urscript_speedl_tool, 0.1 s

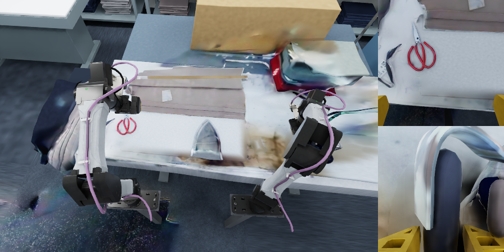R 503 841 461, 34 93 13, 93 -35 9, 33. L -251 654 463, 2 89 46, 100 0 -4, 92. Camera 926, 0 87 50, 100 0 0

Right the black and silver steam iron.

speedl(in_tool([0.000, 0.014, -0.029, 0.37, 0.06, 0.13]), a=5) # right
rq_move(255) # right
speedl(in_tool([0.000, 0.000, 0.000, 0.00, 0.00, 0.00]), a=5) # left
rq_move(0) # left
